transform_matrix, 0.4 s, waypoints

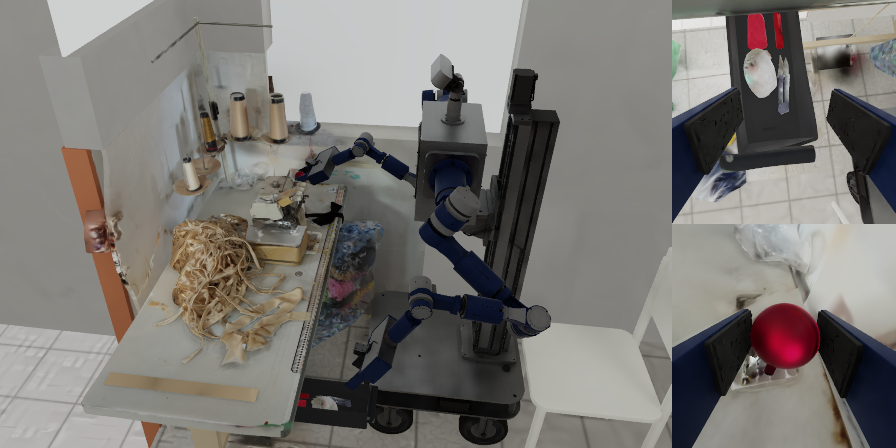R 539 -386 65, 78 -26 -56, -17 -96 20, 46. L 211 566 35, 50 -6 -87, -12 -99 0, 65. Camera 113 1616 1232, 12 -82 -56, -99 -14 0
right matrix: 0.596 -0.172 0.784 0.539 0.062 -0.964 -0.258 -0.386 0.801 0.203 -0.564 0.065; gripper: 0.046
left matrix: 0.859 -0.123 0.498 0.211 -0.107 -0.992 -0.061 0.566 0.501 -0.001 -0.865 0.035; gripper: 0.065

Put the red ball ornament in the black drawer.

right matrix: 0.596 -0.169 0.785 0.533 0.063 -0.965 -0.256 -0.384 0.800 0.202 -0.564 0.068; gripper: 0.001
left matrix: 0.856 -0.120 0.502 0.211 -0.102 -0.993 -0.062 0.565 0.506 0.001 -0.862 0.041
